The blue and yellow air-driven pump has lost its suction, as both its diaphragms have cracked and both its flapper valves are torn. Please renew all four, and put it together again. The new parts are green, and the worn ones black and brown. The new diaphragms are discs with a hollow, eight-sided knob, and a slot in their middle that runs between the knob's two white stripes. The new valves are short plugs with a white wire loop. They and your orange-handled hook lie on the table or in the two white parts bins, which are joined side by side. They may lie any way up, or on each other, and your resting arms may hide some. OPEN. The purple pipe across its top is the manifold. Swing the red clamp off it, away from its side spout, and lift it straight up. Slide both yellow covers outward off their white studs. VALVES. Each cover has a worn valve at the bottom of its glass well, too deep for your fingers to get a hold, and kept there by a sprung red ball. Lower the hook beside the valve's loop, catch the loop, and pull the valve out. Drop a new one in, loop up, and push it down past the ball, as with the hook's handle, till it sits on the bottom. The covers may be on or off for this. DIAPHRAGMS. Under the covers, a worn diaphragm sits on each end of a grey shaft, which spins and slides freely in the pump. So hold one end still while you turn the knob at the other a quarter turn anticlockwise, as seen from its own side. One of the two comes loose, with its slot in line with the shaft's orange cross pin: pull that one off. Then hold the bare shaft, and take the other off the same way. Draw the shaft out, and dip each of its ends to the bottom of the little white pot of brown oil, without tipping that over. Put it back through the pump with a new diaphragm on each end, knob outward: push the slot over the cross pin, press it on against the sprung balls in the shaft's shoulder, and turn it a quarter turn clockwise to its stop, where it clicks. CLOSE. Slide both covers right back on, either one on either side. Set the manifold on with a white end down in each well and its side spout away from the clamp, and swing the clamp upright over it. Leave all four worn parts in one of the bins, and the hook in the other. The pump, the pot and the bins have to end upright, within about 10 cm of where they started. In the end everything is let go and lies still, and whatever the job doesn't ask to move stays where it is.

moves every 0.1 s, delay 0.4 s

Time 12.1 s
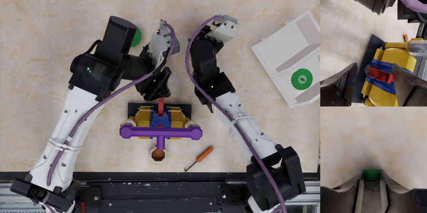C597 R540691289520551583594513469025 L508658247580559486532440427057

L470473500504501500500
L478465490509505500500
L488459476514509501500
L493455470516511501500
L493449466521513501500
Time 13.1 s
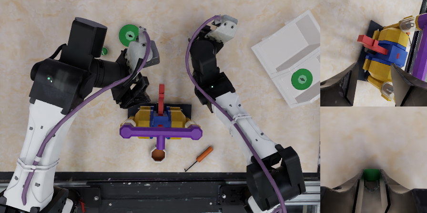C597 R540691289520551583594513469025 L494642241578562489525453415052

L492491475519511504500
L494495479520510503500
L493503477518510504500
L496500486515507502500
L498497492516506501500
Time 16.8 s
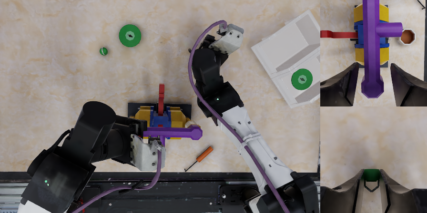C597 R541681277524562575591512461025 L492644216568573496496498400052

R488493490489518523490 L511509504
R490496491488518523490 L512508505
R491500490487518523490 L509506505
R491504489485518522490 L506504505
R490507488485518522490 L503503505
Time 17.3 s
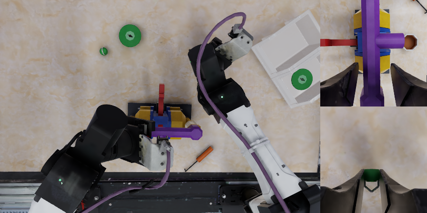C597 R540679270524577559578521441025 L496646216569573497496500400052

R489508488484517522490 L502504504
R488508487484517523490 L502504504
R488506489485517523490 L501504503
R487505490485518523490 L501504503
R486504490485518523490 L501504502
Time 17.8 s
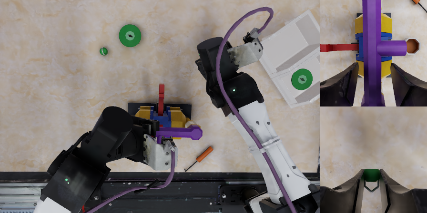C597 R540678263518590540558523422025 L498647216569572499496502400052

R485504491485517523490 L501503501
R485504491485517523490
R486503491485517523490
R486503490485518523490
R486505488484518522490
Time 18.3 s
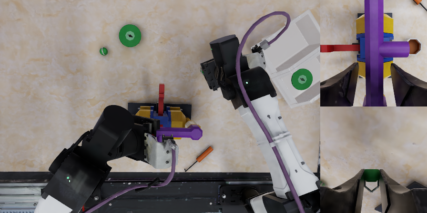C597 R540680257504598520535517408025 L498648217569572499497501400052

R487507486483517522490
R487505490487513518490
R488507496492509514490
R489508501496505510490
R489509503498503508490
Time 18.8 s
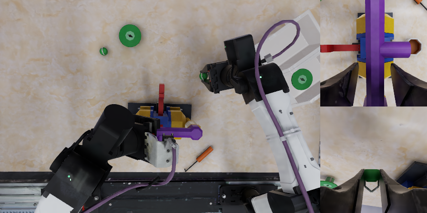C597 R539681251485599504513506401025 L498648217569572499497501400052

R490509506500503507490
R491510508500503507490
R492511508500503507490
R492509509500503507490
R493508509501502506490
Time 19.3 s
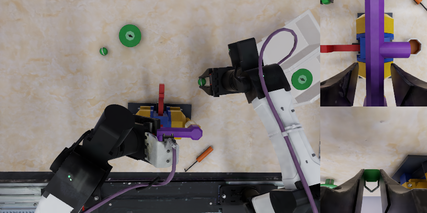C597 R538683248478598497506498400025 L498648217569572499497501400052

R493506509501502505490
R492505509501501505490
R492504509500501505490
R493504509500501505490
R493503508500501504490
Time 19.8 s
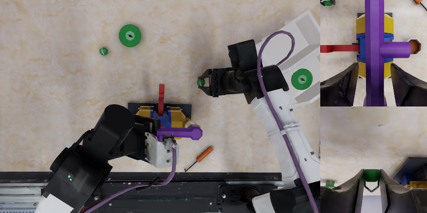C597 R538685247477597497504498400025 L498648217569572499497501400052

R495500508501501503490
R496496508503501502490
R498494507503500502490
R500496504
R501497501
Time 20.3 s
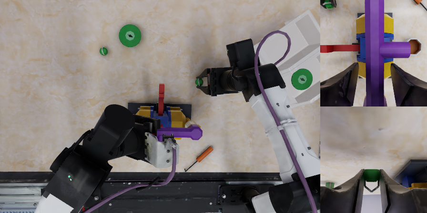C597 R537688248474596495503496400025 L498648217569572499497501400052

hold
hold
hold
hold
hold
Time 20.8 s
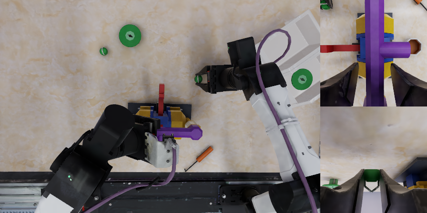C597 R536687250472596498502498400025 L498648217569572499497501400052

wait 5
R500505499 L499500500500500500460
R500509499 L499500500500500500460
R500512499 L500500500500500500460
R500511499 L499500501500500500477
R500512499 L499500501500500500477
R500513499 L500500501500500500477
R500515499
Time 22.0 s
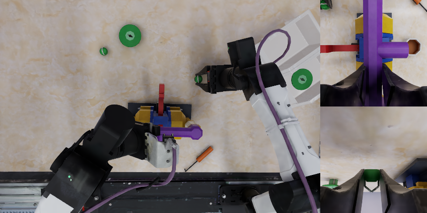C597 R536688250472596498503498400025 L498648217569572498497501400024

R500516499
R500515500
R500514499
R500513499
R500513498
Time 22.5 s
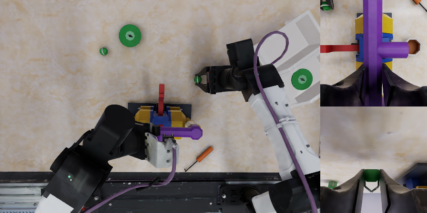C597 R536689250472596499503499400025 L498648216569572498497501400024

R501513497497500499490
R501512497497500499490
R501509497
R500504498
hold
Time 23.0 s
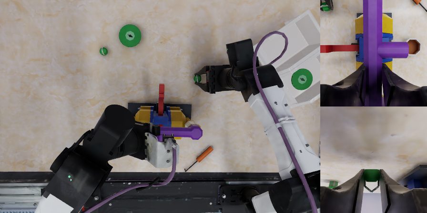C597 R536691250472596499503500400025 L498648216569572498497501400024

hold
hold
hold
hold
hold
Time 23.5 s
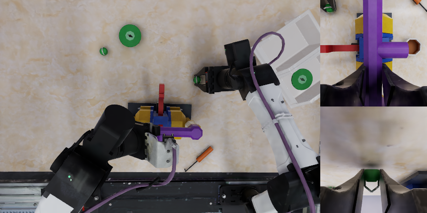C597 R536693249472596497503498400025 L498648217569572498497500400024

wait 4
R500501501 L500494501
R500503501 L500488501
R500503501500500500533 L498476501
R500503500500500500533 L496464501502499499490
R500503500500500500531 L482464503502494498490
R500503499 L468472504501489499490
R500503499 L454481504499484500490
R500503499 L464484500500487499490
R501493500 L464487497500487499490
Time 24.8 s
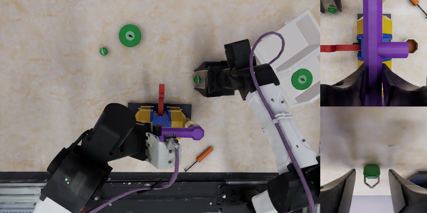C597 R536693250472596498503498400057 L498641218569572499497501400024

R503484500 L463492497499487499490
R504476500 L456495500498484499490
R503476500 L465495500499486499490
R503468503 L467501499500487498490
R504463503 L468507498500487498490
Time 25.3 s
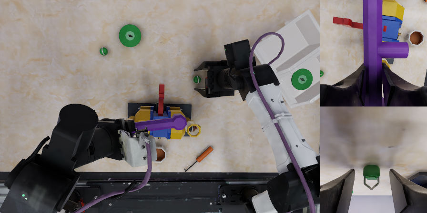C597 R536694249472596497503498400057 L485636221568573510513501401024

R505457503 L462514500500485498490
R505460504503500500500 L470508504502487498490
R510462495503498500491 L475511507504489497490
R515465487503496500491 L478516507505490497490
R520466480503494499493 L474525507504489497490
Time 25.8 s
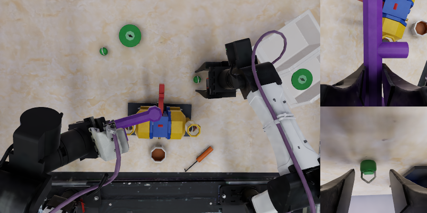C597 R537690249473596494503495400057 L469640222563575519532497405024

R518471482502494499500 L479518507504491497490
R521479475502492499500 L482517509505492497490
R524487469501490498500 L484519510507492497490
R529491461501488498500 L479527509506491497490
R524488472503490498500 L483520507506493497490
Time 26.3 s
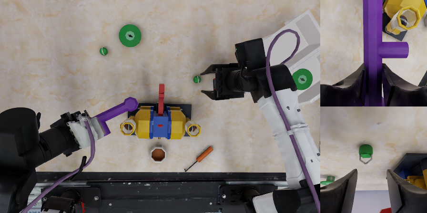C597 R541681246473596496506497400048 L457650223559576527546495411024

R524487473504489498500 L484519509506493498490
R524489471504488498500 L484520511508493498490
R528491464503487498500 L479528510507491498490
R523491473503490498500 L483521508506493498490
R519490471504488498500 L483520510507493498490
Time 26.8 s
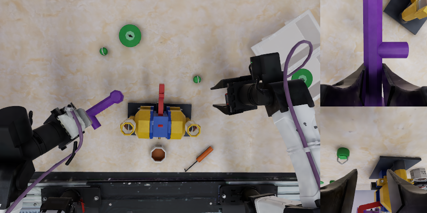C597 R549679235474596493516497401048 L450660224556576532555495416024

R515491467503486498500 L483522513507493498490
R515494457502484497500 L479532512506492498490
R513493468503487498500 L484526509504493498490
R505493466503486497500 L492521508505497498490
R497493463502485497500 L498514509507499498490
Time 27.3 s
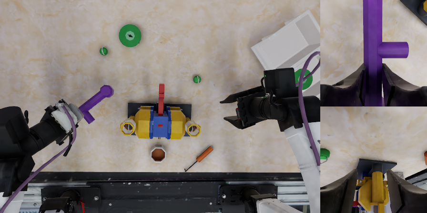C597 R556679223476597490528497404048 L442671225552576539563497422024

R492495455502483497500 L500516507506499498490
R484494455502482497500 L501513505505500498490
R479494457502483497500 L502507504504500498490
R478496461502485497500 L502500504505500498490
R484497471501489497500 L502498504504500498490
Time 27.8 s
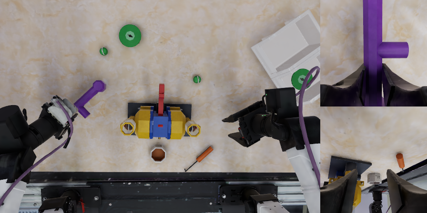C597 R557678210479597488543498410048 L437681226549576543568497427024

R487497476501492497500 L502499502503500498490
R489497482501495497500 L502499500503500498490
R489498481500495497500 L502499500502500498490
R491497483501496497500 L503499500
R493497486501498497500 L503496501
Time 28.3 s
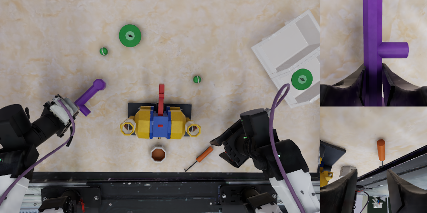C597 R549677196483598487560500420048 L437683227549575544568498427024

R495498487501498497500 L503495502
R496498489 L502496500
R497498490500499498500 L501497499
R497498490500499498500
R496497491501498498500
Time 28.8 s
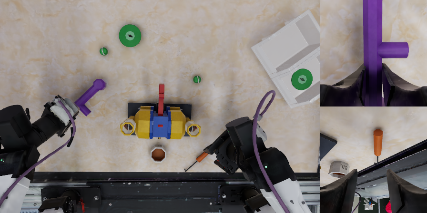C597 R544677191485598486566499425048 L438684227550574545568499427024

R498497492
R500497495
R502497497
R502498497
R502498497
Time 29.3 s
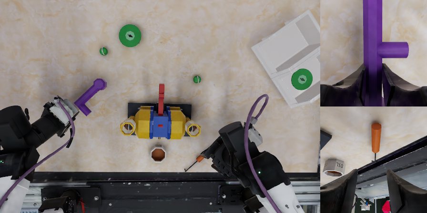C597 R542677188487598486569499427048 L438682228551573546568499426024

R502498497
R502498497
R502498497
R502500497
R501500498
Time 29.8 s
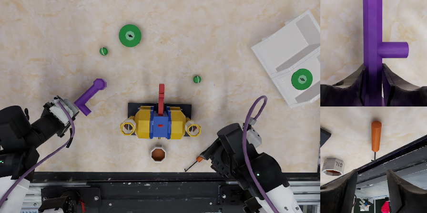C597 R542677188487598487568499427048 L438682228551573546568499426024

hold
hold
hold
hold
R499514499 L500507501
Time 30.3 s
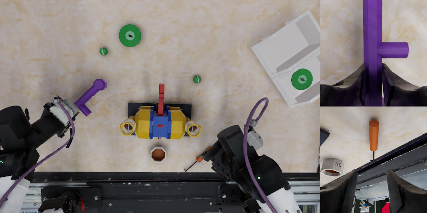C597 R543677187488598487568498427048 L438683227551573545568499426024

R499525498 L501513501
R499527498501501500500 L501513501
R496526503 L501515503
R494523507503501502500 L501515506
R494523508503501502500 L501514507
R495518507 L500511507
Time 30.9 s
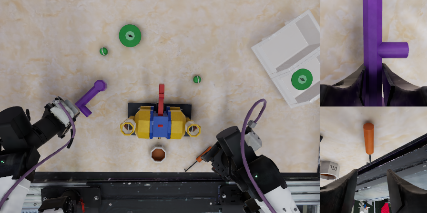C597 R544682184490598484568495427048 L438685226551574544568497426024

R494515507 L500506507
R494513507 L500504506
R495514506 L500504505
R496515505 L500504504
R496514505 L500504504
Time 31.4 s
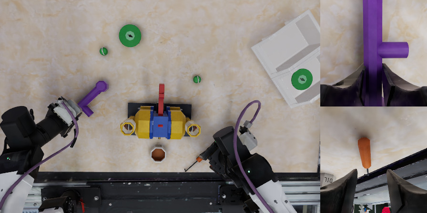C597 R544688184489598486567497426048 L438688226551574545568498427024

R496514504 L500504503
R496511504 L500503502
R496508504 L499502500
R496506504 L499502499
R497505504 L499502499
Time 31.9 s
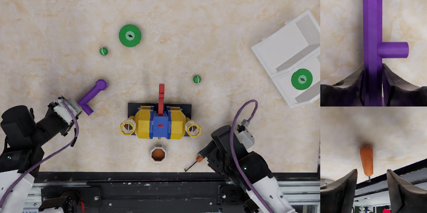C597 R543692184489598486567498426048 L438689227551573546568499427024

R498505503 L499502499
R498504502 L499502499
R499502501 L499502499
L499502499
L499502499
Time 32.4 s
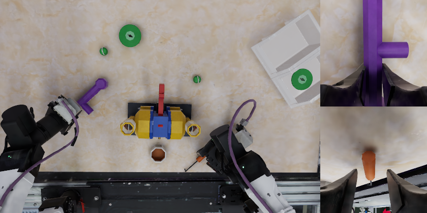C597 R543694185488598487567498426048 L438689228551573546568499427024

L499502499
L499502499
L499502499
L500502499
L500502499
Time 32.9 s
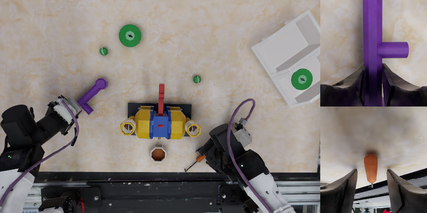C597 R542694185488598488567499426048 L438689228551573546568499427024

R500500500499500500460 L500502499500500500527
R500501500499500500460 L499502499500500500527
R500501500499500500462 L500502499500500500525
R500501500499500500485
R500501500500500500485 L496482497
R500501500500500500485 L492467495
L490459492
L493449495502501500508
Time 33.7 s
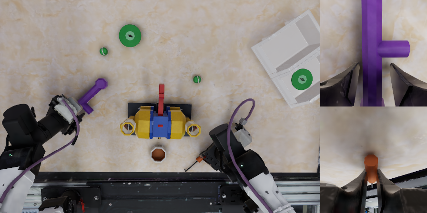C597 R542694185488598487567499426015 L438691227551574545568498427050

L499447495501502499508
L504451492499503498506
L513453493498504498500
L522455495498504498500
L528455498498504498500
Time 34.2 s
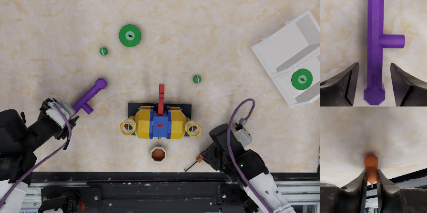C597 R542694185488598487567499426015 L435679226549573548569501428057

L524464497498503498500
L520463498
L519461499
L524455501498500499500
L520461501
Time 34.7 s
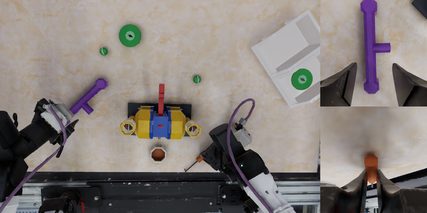C597 R542694185488598487567499426015 L442664227552573545565500424057

L520464501
L521468499496499499500
L527463501496500499500
L521468502
L524473502498500499500
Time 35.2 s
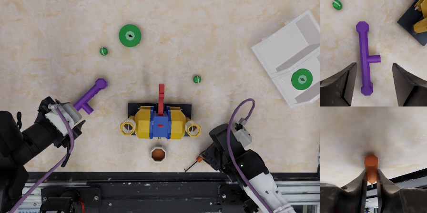C597 R542694185488598487567499426015 L449651229553572544564500423057

L528478501497500500500
L536476503497501500500
L529478504
L528482505499499499500
L530487505498499500500
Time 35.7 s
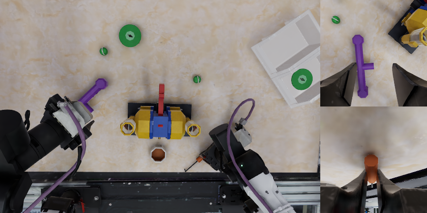C597 R542694185488598487567499426015 L460642230555573541562498422057

L539488507498500500500
L533488507
L532490507500499499500
L532490509500499499500
L541489511501500498500
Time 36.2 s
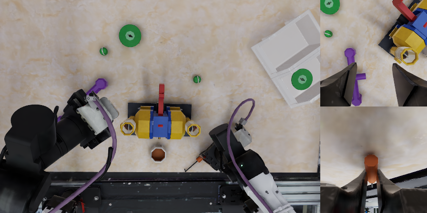C597 R542694185488598487567499426015 L474637232556574537558496419057

L536489510
L535490510502500498500
L536488512503500497500
L544485515503501497500
L537487512503501497500
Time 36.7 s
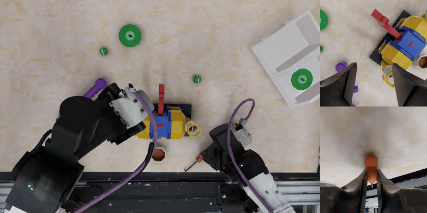C597 R542694185488598487567499426015 L489638234557576532556494417057

L536490512503500498500
L536493511502499498500
L543491513502500498500
L536492510
L532501509501499500500
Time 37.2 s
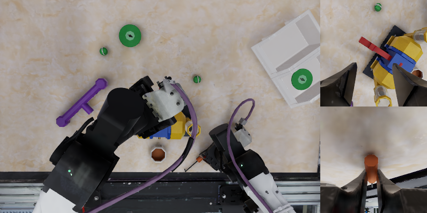C597 R542694185488598487567499426015 L502639237558576530553493416057

L528508508499497502500
L531510511500496502500
L531519511499495504500
L526527509498493505500
L517521509499493505500
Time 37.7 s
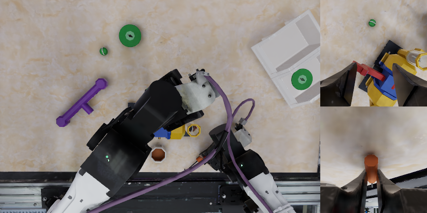C597 R542694185488598487567499426015 L516641240558576530553493415057

L513524510499492505500
L511524511500491505500
L510519510500492504500
L512523511500492505500
L513522511500492505500
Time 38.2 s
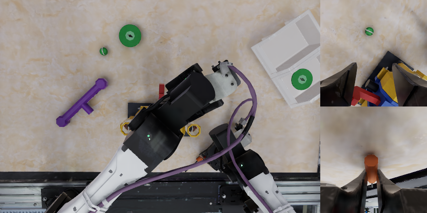C597 R542694185488598487567499426016 L526654243551581529557493418057

L511520511501492505500
L506513506500493504500
L504510504500494503500
L504505505501495502500
L505503506501495502500
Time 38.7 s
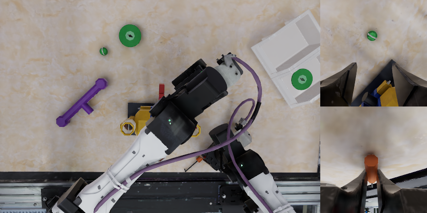C597 R542694185488598487567499426016 L531666246542585531564496423057

L505505505501496502500
L504505503501497502500
L502504502500497502500
L503502503501497502500
L503502503501497501500
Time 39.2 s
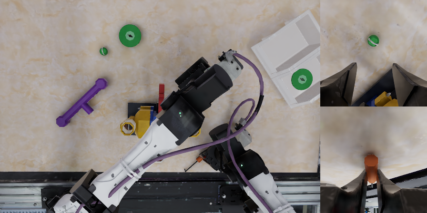C597 R542694185488598487567499426016 L533672248537587532568498427057

L503502502501497502500
L502499501
L502497502
L501496501
L500493501
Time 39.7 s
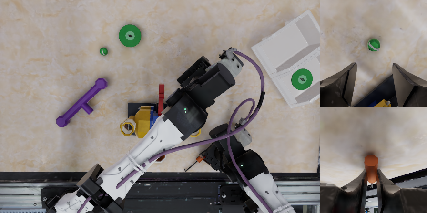C597 R542694185488598487567499426016 L533676248534588532570499428057

L500493501
L500492501
L501493501
L501494501
L501497500
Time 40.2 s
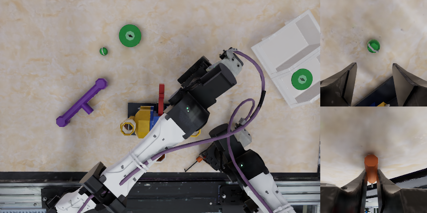C597 R542694185488598487567499426016 L534677248533589532570499429057

hold
L499502499
L499502500
hold
L499502500
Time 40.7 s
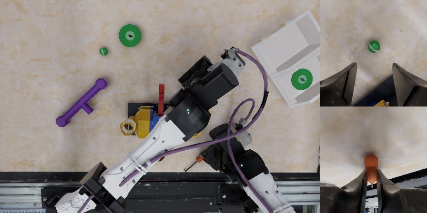C597 R542694185488598487567499426016 L534675248533588533571500429057

hold
L500502500
L500502500
L500502500
L500509502499496500500
L502516503499491500500
L503524505499488500500
L504529506500488500500
L504523505501491500500
L505520505501494499500
L507515507502497498500
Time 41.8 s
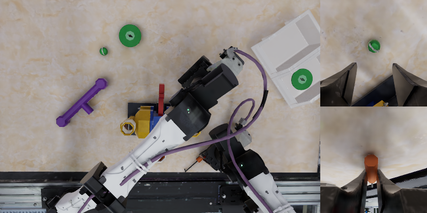C597 R542694185488598487567499426016 L534677249531589534574500433057

L507514507502498498500
L505512506
L504512505
L503511504
L503511504
